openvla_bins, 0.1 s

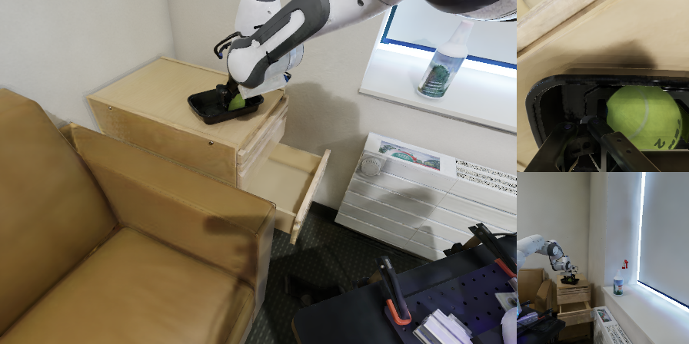R -74 -210 860, -23 47 85, -83 36 -43, 64. Camera 483, 5 -72 -70

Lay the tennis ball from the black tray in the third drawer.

128 127 126 128 128 128 69
